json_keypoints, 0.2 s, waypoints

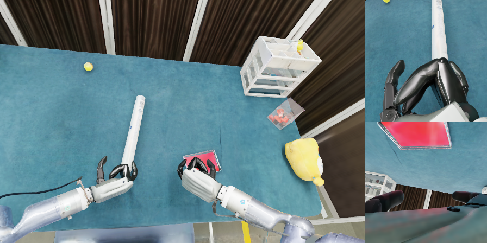R 333 -199 131, 74 -22 -63, 10 97 -22, 63, tips -8 90 122, -20 141 139, -23 80 86, -37 79 74, -49 78 59. L 343 38 84, 80 6 -59, -9 -97 -23, 75, tips 29 80 126, 43 143 136, 40 80 83, 47 80 63, 64 78 55. Camera 134 -27 753, 47 -18 -86, -3 -98 19
{"right": {"points": [243.8, -173.3, 206.9, 328.7, -239.6, 139.8, 337.0, -159.4, 121.9], "thumb": [-8.5, 90.4, 122.0], "index": [-20.0, 141.3, 138.9], "middle": [-22.8, 80.4, 85.7], "ring": [-37.3, 78.7, 74.5], "little": [-48.8, 78.2, 59.4]}, "left": {"points": [246.5, 30.2, 154.9, 338.4, -8.1, 72.7, 347.1, 83.7, 94.3], "thumb": [29.4, 80.5, 126.3], "index": [43.5, 142.8, 136.3], "middle": [40.0, 80.0, 82.6], "ring": [47.4, 79.6, 62.6], "little": [64.2, 77.9, 55.5]}}

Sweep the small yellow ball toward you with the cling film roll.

{"right": {"points": [242.3, -228.3, 221.0, 328.8, -297.2, 156.6, 336.9, -211.0, 136.5], "thumb": [-8.3, 90.8, 121.5], "index": [-20.0, 140.5, 138.9]}, "left": {"points": [249.5, 9.7, 146.0, 340.6, -29.8, 64.3, 350.9, 59.8, 84.9], "thumb": [29.5, 80.1, 126.6], "index": [43.4, 143.3, 136.2]}}
